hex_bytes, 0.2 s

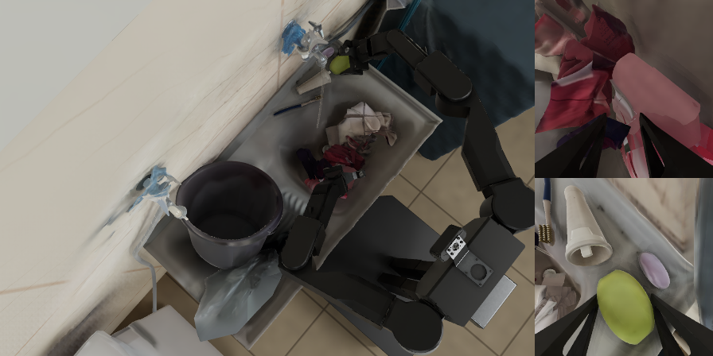R 260 1386 660, -61 80 2, -12 -11 99, 72. L 247 1519 274, 14 92 37, 30 32 -90, 46. Camera 1615, -1 99 17, 100 1 0

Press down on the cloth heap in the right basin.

8008008008008008008DF7EF8138488008008008B1
